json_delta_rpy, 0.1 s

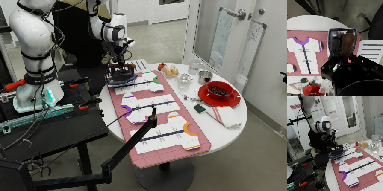R 459 197 151, -2 1 -100, 19 98 1, 26. Camera -33 -1011 894, 38 71 -59, 88 -47 0

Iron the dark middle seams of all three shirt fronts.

{"arm": {"position": {"x": 0.3, "y": -0.1, "z": -0.3}, "grip": 0.00}}
